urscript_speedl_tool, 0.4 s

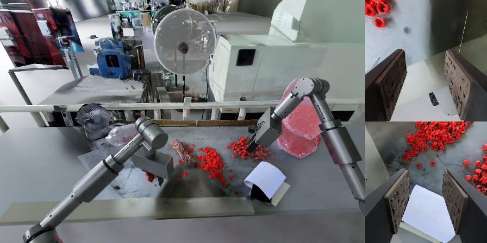R 277 493 524, -31 94 13, 39 1 92, 30. L -104 599 438, 3 100 9, 91 1 -41, 34. Base. Camera 694, 0 58 82, 100 0 0

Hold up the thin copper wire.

speedl(in_tool([0.000, 0.000, 0.000, 0.00, 0.00, 0.00]), a=5) # right
rq_move(156) # right
speedl(in_tool([0.000, 0.061, 0.032, -0.01, -0.09, 0.10]), a=5) # left
rq_move(145) # left
set_base([0.000, 0.000, 0.000])
